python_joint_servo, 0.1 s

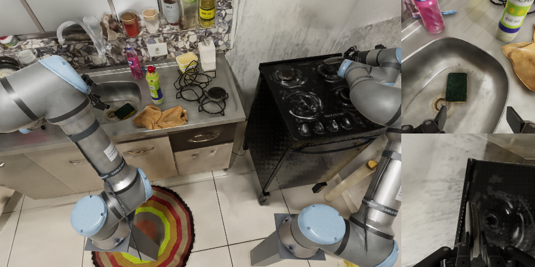R joints -113 -146 -60 -27 125 52, 850 -696 301, 67 34 -66, -58 -30 -75, 17. L joints -47 -115 -113 -39 57 84, 598 527 226, 40 -37 -84, -68 -73 0, 87. Camera -176 -10 1159, 54 3 -84, 4 -100 -2
right.servo_j([-1.972, -2.541, -1.055, -0.475, 2.189, 0.902])
right.gripper.move(0.017)
left.servo_j([-0.829, -2.014, -1.971, -0.673, 1.001, 1.471])
left.gripper.move(0.087)

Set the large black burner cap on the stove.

right.servo_j([-1.974, -2.546, -1.052, -0.474, 2.190, 0.901])
right.gripper.move(0.000)
